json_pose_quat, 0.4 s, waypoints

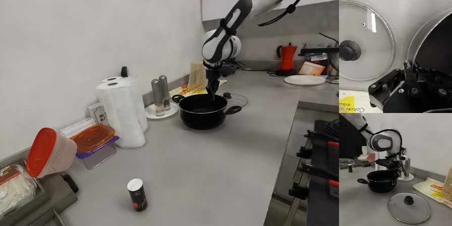R 637 -203 83, 0 1 -100, 0 100 1, 4. Camera 254 591 437, 60 -67 -44, -77 -62 -12
{"arm": {"position": [0.637, -0.203, 0.083], "rotation": [0.001, -0.002, 1.000, 0.003], "gripper": 0.004}}

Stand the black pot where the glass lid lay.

{"arm": {"rotation": [0.000, 0.000, 1.000, 0.002], "gripper": 0.042}}
